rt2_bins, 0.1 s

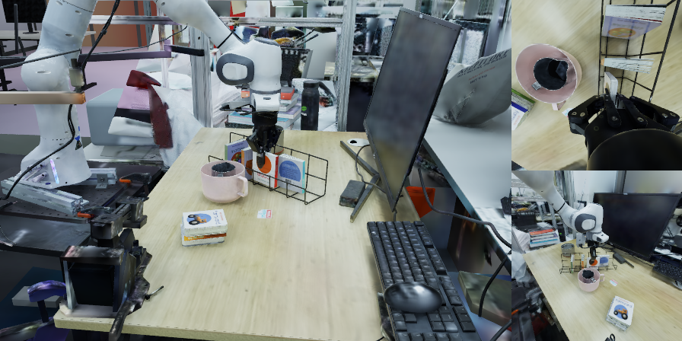R 598 81 87, -3 3 -100, 52 85 1, 14. Camera 807 -1153 569, -17 91 -38, 98 18 0

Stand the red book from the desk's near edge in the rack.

0 128 128 128 128 128 128 255
